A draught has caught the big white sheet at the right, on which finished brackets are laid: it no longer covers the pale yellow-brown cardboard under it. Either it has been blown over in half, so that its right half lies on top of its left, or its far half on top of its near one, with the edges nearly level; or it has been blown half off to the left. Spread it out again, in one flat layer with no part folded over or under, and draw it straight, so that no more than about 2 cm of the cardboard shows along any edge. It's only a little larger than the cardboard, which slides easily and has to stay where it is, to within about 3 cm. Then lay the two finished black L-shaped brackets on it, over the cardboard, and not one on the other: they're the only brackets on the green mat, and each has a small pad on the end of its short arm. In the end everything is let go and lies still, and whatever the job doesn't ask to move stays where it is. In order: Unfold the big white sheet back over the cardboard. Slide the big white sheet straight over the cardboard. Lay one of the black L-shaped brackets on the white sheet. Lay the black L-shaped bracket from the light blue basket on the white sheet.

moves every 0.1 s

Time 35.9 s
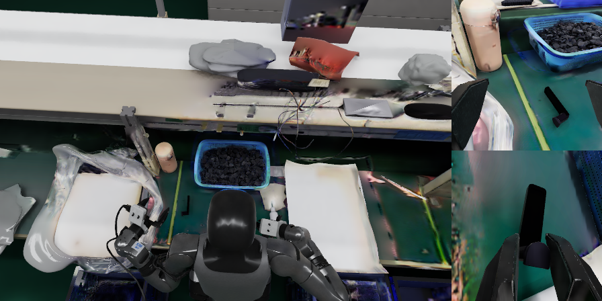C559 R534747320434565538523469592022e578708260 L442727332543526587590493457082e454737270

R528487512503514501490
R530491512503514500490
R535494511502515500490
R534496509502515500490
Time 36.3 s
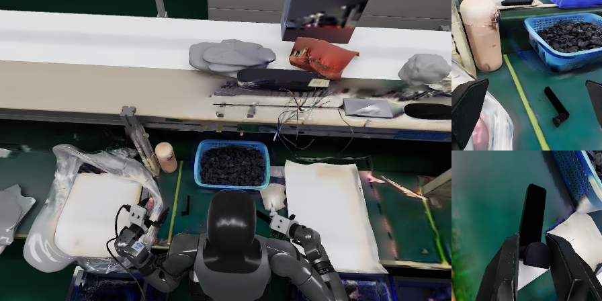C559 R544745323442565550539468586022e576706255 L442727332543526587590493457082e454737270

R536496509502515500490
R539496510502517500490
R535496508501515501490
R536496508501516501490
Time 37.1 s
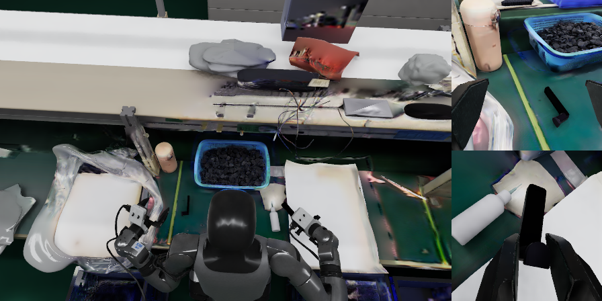C559 R568744329463564567567468567022e575707254 L442727332543526587590493457082e454737270

R538496508502516500490
R539497507501518500490
R542497508501520499490
R534497506501516499490
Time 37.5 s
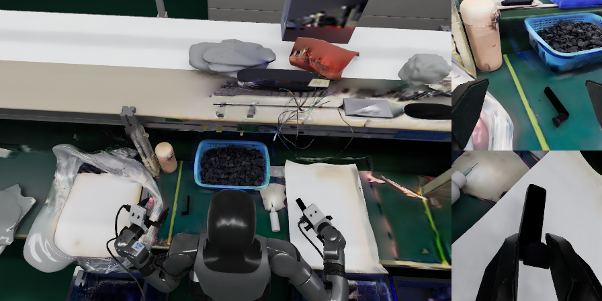C559 R579745332476564573578468554022e575708255 L442727332543526587590493457082e454737270

R531503505501513499490
R530508505502511499490
R529510505501511499490
R522512502501508499490
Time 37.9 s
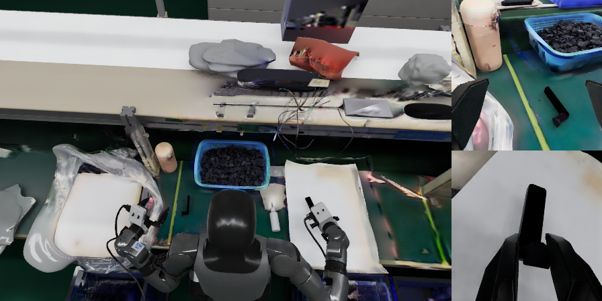C559 R588748334487564576585468542022e576710258 L442727332543526587590493457082e454737270

R516512501501506499490
R512511501501505499490
R510508501501504499490
R509506501501503499490
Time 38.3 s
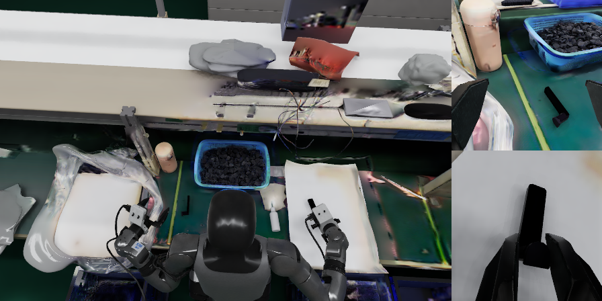C559 R591752334490565576587469538022e576713259 L442727332543526587590493457082e454737270

R507503501502502499490
R506503501
R505504501
R505505502
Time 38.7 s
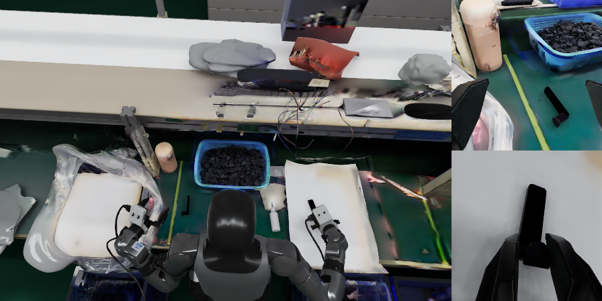C559 R592755334491564576587469537021e575714260 L442727332543526587590493457082e454737270

R504502501
R504499501
R504497501
R504497502
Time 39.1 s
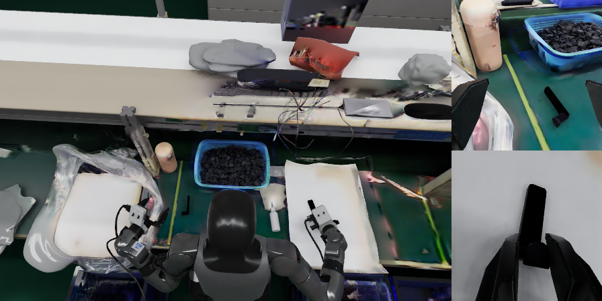C559 R592756334491564576587468537021e575715260 L442727332543526587590493457082e454737270

R504497501
R504497501
R504497501
R504497501
R502498501
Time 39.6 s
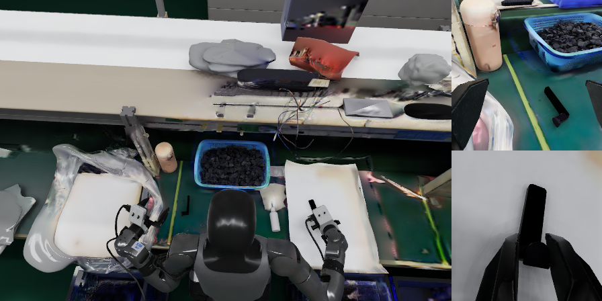C559 R593756334492564577587468537021e575715260 L442727332543526587590493457082e454736270

hold
hold
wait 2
R500499500500500500520 L494498500
R500499500500500500520 L489496499
